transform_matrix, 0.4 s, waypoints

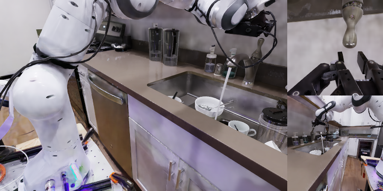R 893 -180 268, 81 -11 -57, 15 99 1, 30. Camera -26 -490 364, 53 72 -46, 80 -60 -2
matrix: -0.564 0.147 0.813 0.893 0.092 0.989 -0.115 -0.180 -0.821 0.010 -0.571 0.268; gripper: 0.030

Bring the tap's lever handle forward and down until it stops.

matrix: -0.599 0.162 0.784 0.907 0.099 0.987 -0.128 -0.182 -0.794 0.001 -0.607 0.235; gripper: 0.010
